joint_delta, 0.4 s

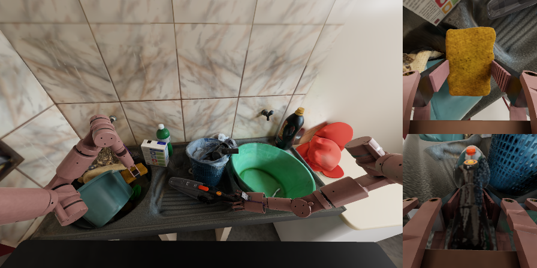R joints -41 62 -20 -88 -62 25 126, 397 -135 82, 32 79 -53, 92 -38 -1, 36. L joints -118 -87 118 -115 -21 126 -10, 462 329 224, 13 1 -99, -69 -71 -9, 61. Torso joints 232. Base. Camera 56 -1 804, 77 0 -63, 0 -100 0

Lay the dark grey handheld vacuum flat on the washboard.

R500500502500499501501530 L500500500500500500500494 B500500500
